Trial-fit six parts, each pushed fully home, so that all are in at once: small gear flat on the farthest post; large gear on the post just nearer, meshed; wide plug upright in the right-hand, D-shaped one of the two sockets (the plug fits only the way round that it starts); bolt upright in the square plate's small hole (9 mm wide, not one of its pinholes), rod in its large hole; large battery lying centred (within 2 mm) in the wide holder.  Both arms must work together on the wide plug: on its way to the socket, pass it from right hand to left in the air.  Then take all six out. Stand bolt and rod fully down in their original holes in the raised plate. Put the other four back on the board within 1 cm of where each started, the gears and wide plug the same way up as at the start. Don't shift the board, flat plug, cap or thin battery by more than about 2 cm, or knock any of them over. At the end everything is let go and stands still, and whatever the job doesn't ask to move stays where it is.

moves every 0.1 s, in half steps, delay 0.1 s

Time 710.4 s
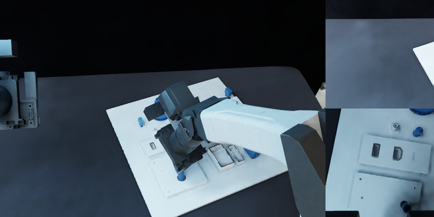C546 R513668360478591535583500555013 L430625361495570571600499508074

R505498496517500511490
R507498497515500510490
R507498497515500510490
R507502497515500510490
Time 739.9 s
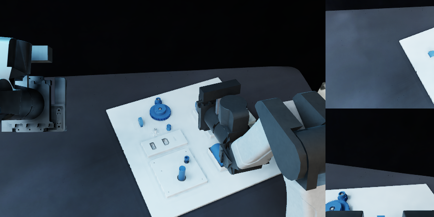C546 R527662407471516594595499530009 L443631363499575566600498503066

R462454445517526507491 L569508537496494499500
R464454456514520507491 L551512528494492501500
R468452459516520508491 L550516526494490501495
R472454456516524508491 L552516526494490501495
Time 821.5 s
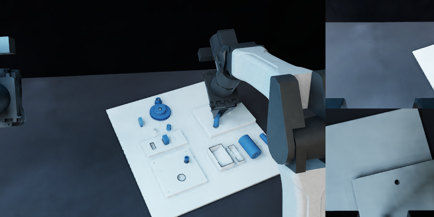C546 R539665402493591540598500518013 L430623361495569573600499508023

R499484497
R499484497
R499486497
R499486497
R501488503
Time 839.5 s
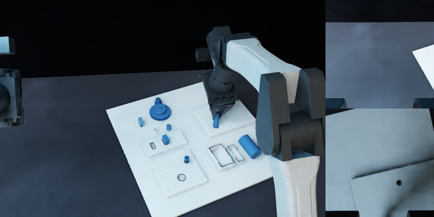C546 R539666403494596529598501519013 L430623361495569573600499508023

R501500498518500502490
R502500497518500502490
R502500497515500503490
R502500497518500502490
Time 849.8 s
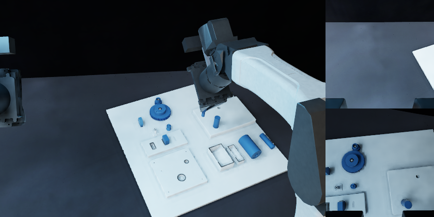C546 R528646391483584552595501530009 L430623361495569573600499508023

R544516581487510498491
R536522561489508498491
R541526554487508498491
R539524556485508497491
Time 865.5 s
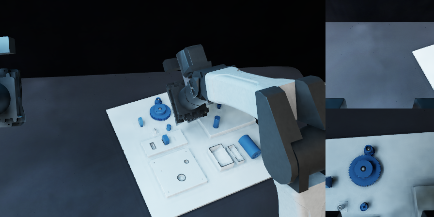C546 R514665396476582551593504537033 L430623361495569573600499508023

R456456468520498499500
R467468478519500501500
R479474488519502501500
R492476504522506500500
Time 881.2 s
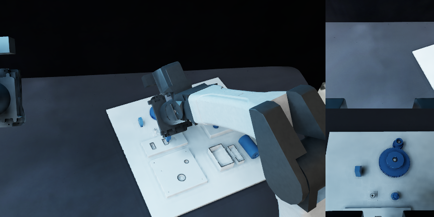C546 R505664387476579557592500540009 L430623361495569573600499508023

R548434561
R563464567
R562490566499494502491
R533508544496490502491
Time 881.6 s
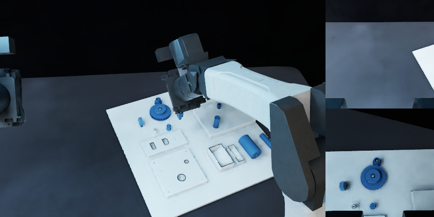C546 R514652396478577560593498537009 L430623361495569573600499508023

R527518550495488504491
R529526556493488503491
R539524570495488504491
R534520560498492503491
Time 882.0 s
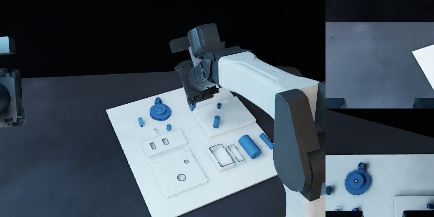C546 R522651403477577559592498539009 L430623361495569573600499508023

R534518557498490503491
R532520560497490505491
R540520573497488505491
R534524560497492505491
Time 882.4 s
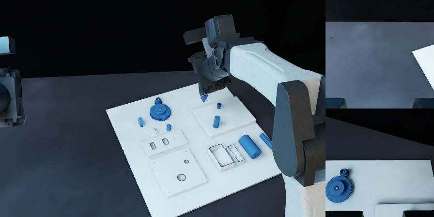C546 R530651411477577560592498539009 L430623361495569573600499508023

R539526556495492504491
R538528555495490504491
R542526570495490504491
R535528555497492505491
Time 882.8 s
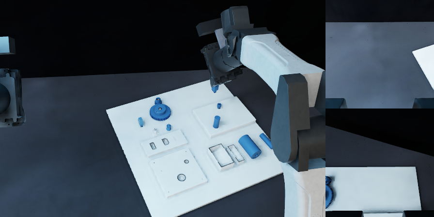C546 R538650420476577560592497540009 L430623361495569573600499508023

R541532554495492504491
R542536552493490503491
R546536565495490504491
R541558554495492504491
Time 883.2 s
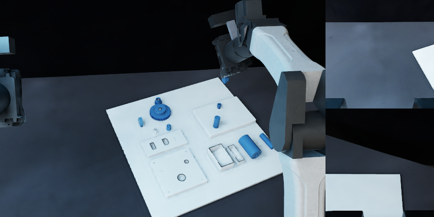C546 R546650429476576560591497540009 L430623361495569573600499508023

R531578536492492504491
R514582519491492506491
R499582516494492505491
R493570517498492506491
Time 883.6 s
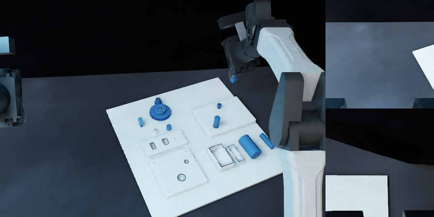C546 R553656433476578558591497541009 L430623361495569573600499508023

R493566517498494506491
R493562522503494507491
R494554527505496506491
R495556525504496505491
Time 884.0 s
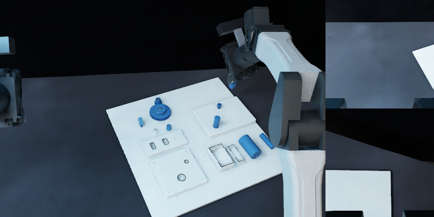C546 R552660432475579556591499542009 L430623361495569573600499508023

R495550528505496506491
R494548530505496506491
R495556528505496506491
R496558524504496505491
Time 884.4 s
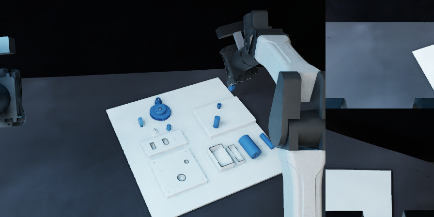C546 R552662432475579556591498542009 L430623361495569573600499508023

R494556523504496505491
R494548523504496505491
R495540525504496505491
R495538525504496505491
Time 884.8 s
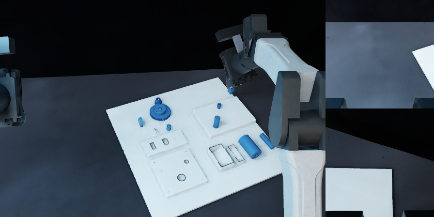C546 R552664432475579556591498542009 L430623361495569573600499508023

R496538524504496505491
R497534522504496505491
R499518516
R501498513
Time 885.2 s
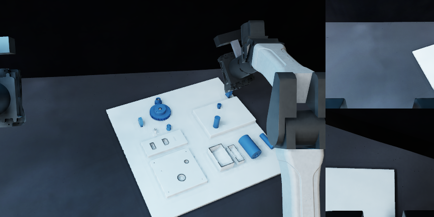C546 R551670433473579555590500544009 L430623361495569573600499508023

R502486511
R501488506
R501490503
R500492500
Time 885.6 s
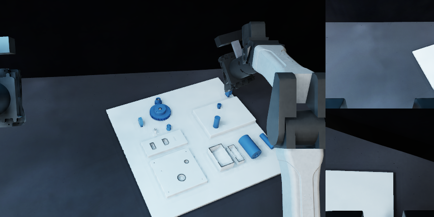C546 R552670435472577557590500544009 L430623361495569573600499508023

R500492500
R500492500
R500492500
R500494500
R500492500
R500494500
R501496498
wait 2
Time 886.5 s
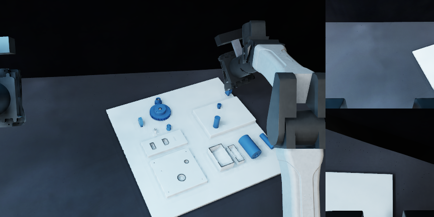C546 R552670435472577558590500544009 L430623361495569573600499508023

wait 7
R499502497
R499506497
R499510497
R498512496
R499514497
R499514497
R499512497
R498512499
R498512499
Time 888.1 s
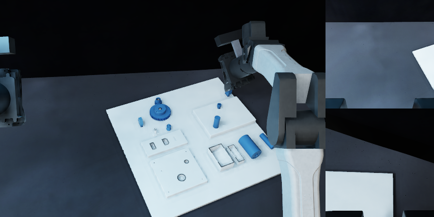C546 R552670435472577557590500544009 L430623361495569573600499508023

R499510502
R499508502
R499504504
R499502504
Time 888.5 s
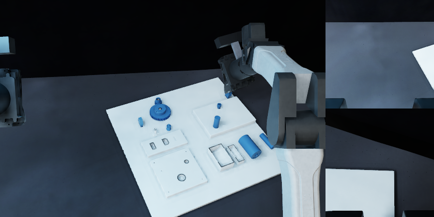C546 R552671434472578556590501544009 L430623361495569573600499508023

R499502504
hold
hold
hold
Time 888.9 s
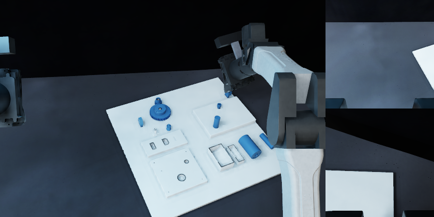C546 R552671435472577557590500544009 L430623361495569573600499508023

hold
R500498500
R501496498
R500494500500500500514
R501494498500500500514
R501492498500500500513
R500492500
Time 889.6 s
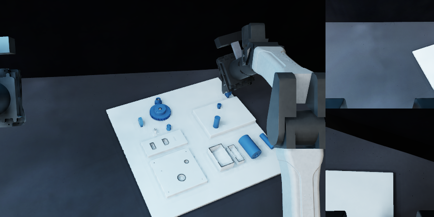C546 R552671435472577557590500544024 L430623361495569573600499508023

R501488498
R501484498
R501472498
R501460498
R495432497
R492404494
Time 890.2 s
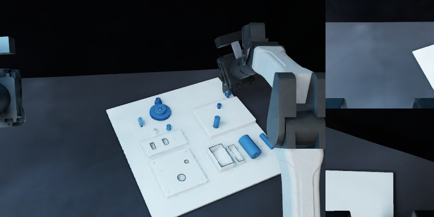C546 R552670435472577557590500544022 L430623361495569573600499508023

R464410483500500500508
R440432467499500502508
R419456452494500501505
R402472445493500503506
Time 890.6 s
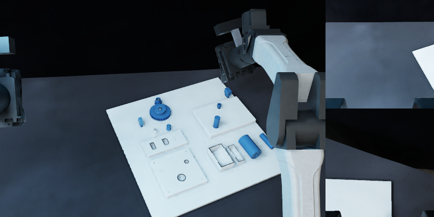C546 R549661435473576559590498544031 L430623361495569573600499508023

R402476453495502504507
R409476460499506504505
R440468481505508503500
R442462485509508504507
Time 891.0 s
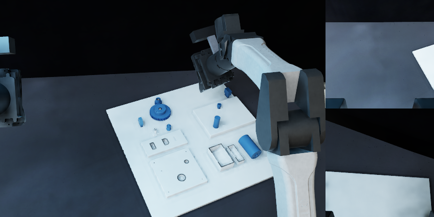C546 R533662426471579554588501547038 L430623361495569573600499508023

R434458487509508504507
R423460479509508504500
R431462484508506506500
R427464479508506506506
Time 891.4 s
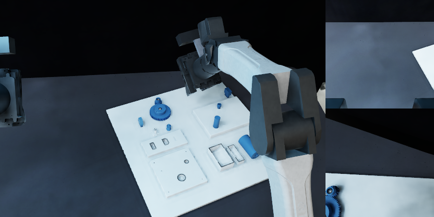C546 R523662423472579555589500546046 L430623361495569573600499508023

R429466481508506506507
R422466476508508506500
R436464483507506507500
R434478484507506507500
